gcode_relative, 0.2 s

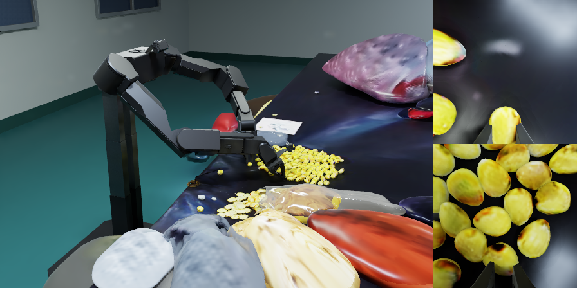R 607 63 17, 49 28 -82, 50 -86 0, 12. L 436 158 13, 18 -29 -94, -86 -51 -1, 15. Camera 951 -1663 790, -32 88 -34, 94 35 0

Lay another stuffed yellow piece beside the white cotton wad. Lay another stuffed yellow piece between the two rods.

T1 G91 G1 X0.1 Y0.5 Z13.1 A-0.1 B0.1 C0.1 S8.1
T2 G91 G1 X0.1 Y0.4 Z11.6 A0.1 B0.1 C0.1 S10.7
